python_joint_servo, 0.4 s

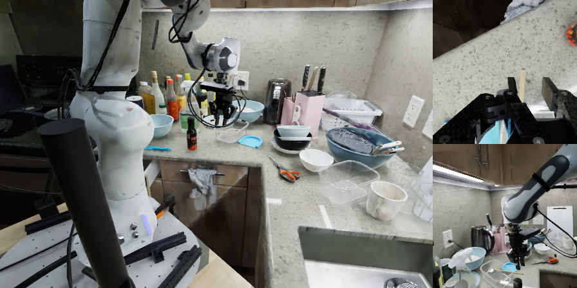R joints 2 14 11 -120 -1 124 6, 515 126 132, -19 -3 -98, -16 99 0, 35. Camera -192 -524 544, 64 61 -47, 69 -72 0
arm.servo_j([0.043, 0.249, 0.195, -2.086, -0.025, 2.159, 0.110])
arm.gripper.move(0.035)

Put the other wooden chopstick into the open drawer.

arm.servo_j([0.050, 0.306, 0.191, -2.027, -0.058, 2.148, 0.144])
